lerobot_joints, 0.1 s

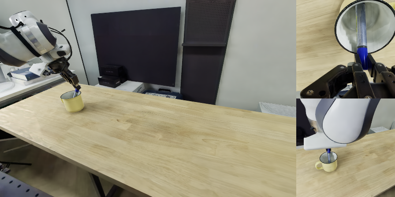R joints 37 37 -13 -117 -27 165 72, 588 257 114, 31 -10 -94, 31 95 0, 17. Camera 81 -334 393, 81 33 -48, 34 -94 -6
{"j1.pos": 37.1, "j2.pos": 36.5, "j3.pos": -12.8, "j4.pos": -117.1, "j5.pos": -27.3, "j6.pos": 164.7, "j7.pos": 71.7, "grip.pos": 19}

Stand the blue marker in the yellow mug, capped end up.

{"j1.pos": 37.1, "j2.pos": 36.6, "j3.pos": -12.9, "j4.pos": -117.0, "j5.pos": -27.3, "j6.pos": 164.7, "j7.pos": 71.7, "grip.pos": 0}
